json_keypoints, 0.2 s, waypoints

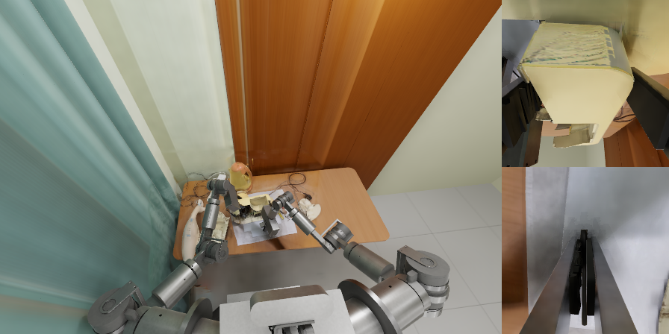R 484 -42 37, -4 20 -98, 98 21 0, 4. L 626 91 162, 7 -50 -86, 99 14 0, 55. Camera -58 69 1350, 63 -4 -77, -10 -99 -3
{"right": {"points": [488.9, -66.0, 154.8, 472.4, -44.6, 37.3, 495.6, -39.6, 37.4]}, "left": {"points": [616.7, 150.6, 265.7, 662.7, 96.3, 162.1, 588.4, 85.5, 162.0]}}

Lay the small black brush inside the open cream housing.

{"right": {"points": [484.0, -56.9, 170.5, 480.6, -32.9, 52.5, 500.1, -29.1, 54.4]}, "left": {"points": [616.6, 150.7, 265.6, 657.6, 95.5, 162.0, 593.0, 86.2, 161.9]}}
